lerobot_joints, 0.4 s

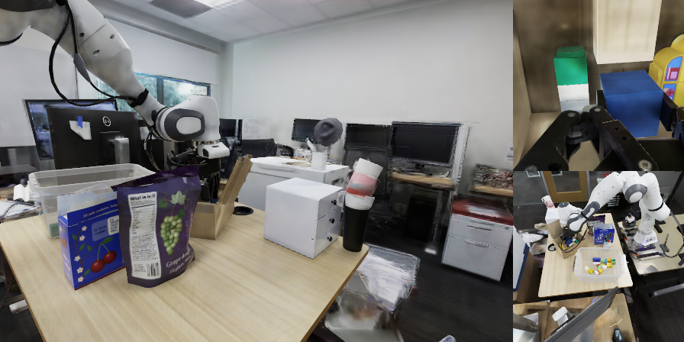R joints 20 36 -25 -101 21 139 49, 684 -31 65, 9 -3 -100, 89 46 7, 53. Camera 126 -591 351, 80 56 -21, 58 -82 4
{"j1.pos": 20.3, "j2.pos": 36.0, "j3.pos": -25.0, "j4.pos": -101.3, "j5.pos": 20.8, "j6.pos": 139.0, "j7.pos": 48.8, "grip.pos": 60}

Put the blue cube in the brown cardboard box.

{"j1.pos": 19.8, "j2.pos": 37.4, "j3.pos": -24.3, "j4.pos": -101.7, "j5.pos": 21.6, "j6.pos": 141.0, "j7.pos": 48.2, "grip.pos": 14}
